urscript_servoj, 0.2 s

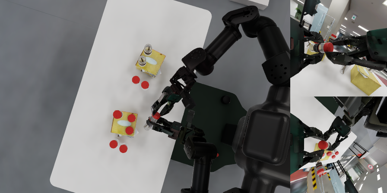R joints -42 -56 72 -121 1 10 23, 382 28 148, 27 80 -54, 77 16 62, 42. L joints -18 36 -75 -126 6 63 59, 409 67 120, 98 -5 -20, -20 -50 -85, 38. Camera 441 39 1372, 2 -6 -100, -95 -31 0
servoj([-0.7281, -0.9694, 1.2568, -2.1192, 0.0196, 0.1812, 0.3969]) # right
rq_move(143) # right
servoj([-0.3186, 0.6237, -1.3144, -2.2013, 0.0966, 1.1002, 1.0327]) # left
rq_move(154) # left

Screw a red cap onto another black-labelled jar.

servoj([-0.5903, -0.9257, 1.0583, -2.1733, -0.3767, 0.4448, 0.3720]) # right
rq_move(158) # right
servoj([-0.3182, 0.6205, -1.3150, -2.2027, 0.0954, 1.0993, 1.0353]) # left
rq_move(191) # left
